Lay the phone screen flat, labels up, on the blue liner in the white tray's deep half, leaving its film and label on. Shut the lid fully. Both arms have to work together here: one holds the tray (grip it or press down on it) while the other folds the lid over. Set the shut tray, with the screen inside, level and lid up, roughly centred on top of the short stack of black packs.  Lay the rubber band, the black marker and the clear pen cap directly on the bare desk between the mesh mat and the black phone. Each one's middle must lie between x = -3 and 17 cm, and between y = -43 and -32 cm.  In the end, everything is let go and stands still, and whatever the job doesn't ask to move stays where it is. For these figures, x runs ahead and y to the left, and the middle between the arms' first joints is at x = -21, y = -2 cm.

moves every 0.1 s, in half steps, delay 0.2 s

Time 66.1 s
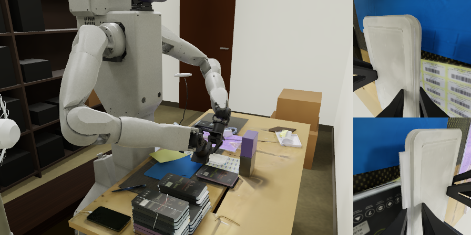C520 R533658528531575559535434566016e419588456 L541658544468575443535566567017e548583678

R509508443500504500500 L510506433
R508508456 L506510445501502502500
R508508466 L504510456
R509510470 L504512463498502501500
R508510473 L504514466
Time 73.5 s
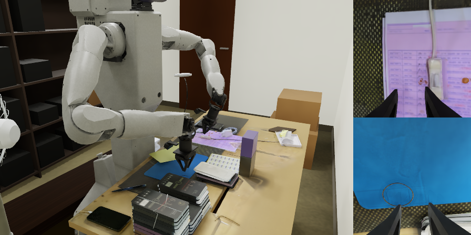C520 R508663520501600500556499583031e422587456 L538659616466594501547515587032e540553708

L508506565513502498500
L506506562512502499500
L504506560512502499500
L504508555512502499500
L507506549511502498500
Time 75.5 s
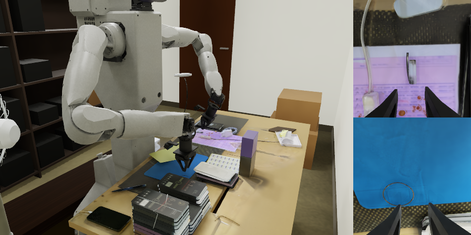C520 R508663520501600500556499583031e422587456 L539662639466593517549502587032e536545714

R501512497
R502522496
R501522497
R498518501
R501516504
R499518506
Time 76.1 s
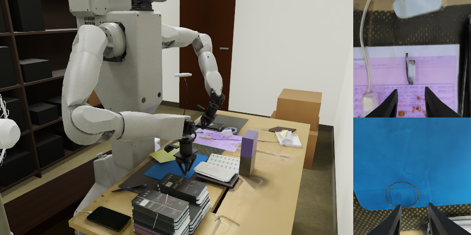C520 R508666517501600499557500582031e422587456 L539662640466593517549501587032e536545714

R499518503
R499512503
R499512506e494512509
R499514506e494514509
R496512508
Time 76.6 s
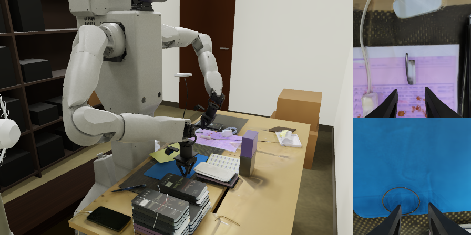C520 R509670517501600499557500582031e422589457 L539662640466593517549501587032e536545714

R499504506
R501502504
hold
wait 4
R501500502502500499468
R501500502502500499468
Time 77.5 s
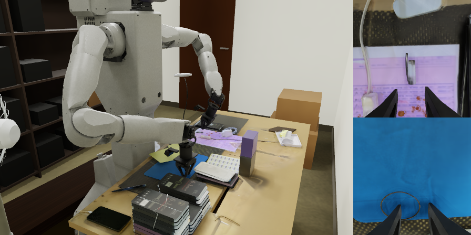C520 R508671518501600499557500582031e421590458 L539662640466593517549501587032e536545714

R501500504502500499482
hold
hold
hold
R497492499
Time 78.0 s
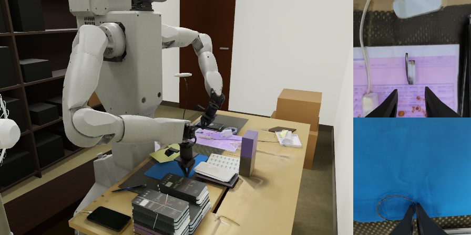C520 R509671518501600500557499582004e421590458 L539662640466593517549501587032e536545714

R497484499
R488470496
R482456491
R461458475
R447464458
R457474462
R456482457
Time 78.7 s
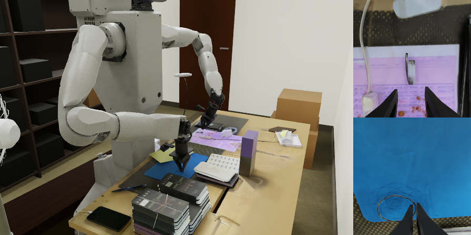C520 R502665519500600502555499583004e417587456 L539662640466593517549501587032e536545714

R453484452
R455484458
R453492442
R456496436
R455496434497504499496e431468491
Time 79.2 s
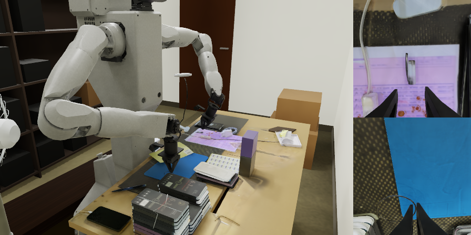C520 R490661509501600501556499583004e402579451 L539662640466593517549501587032e536545714

R451496432e428466493
R446500435
R444502436
R448500431498504501496
R449498433
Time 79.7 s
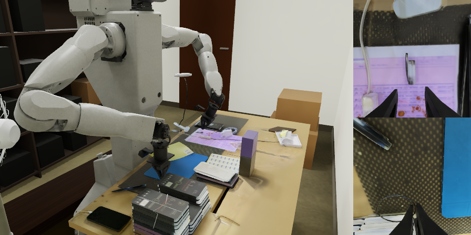C520 R480661494502600500557499582004e387570448 L539662640466593517549501587032e536545714

R451498434
R451506432
R453512435
R461512447497504502496
R469516458
